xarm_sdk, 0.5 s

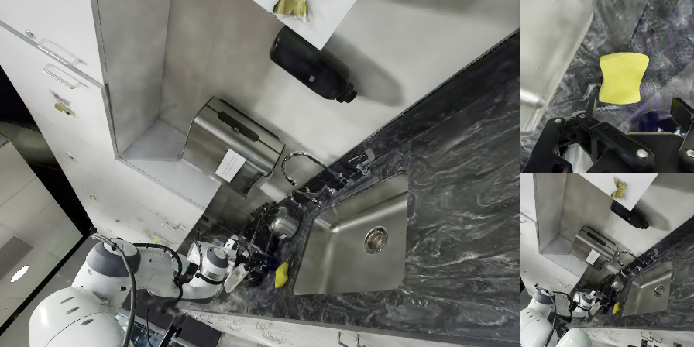R 464 576 103, 27 18 -95, -51 86 2, 88. Camera 125 -447 484, 60 79 -13, 36 -41 -84
arm.set_servo_cartesian([464.1, 576.5, 103.0, 179.0, 19.0, -149.4])
arm.set_gripper_position(850)

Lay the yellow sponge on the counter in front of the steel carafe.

arm.set_servo_cartesian([462.1, 567.7, 99.5, 180.2, 17.7, -149.6])
arm.set_gripper_position(849)
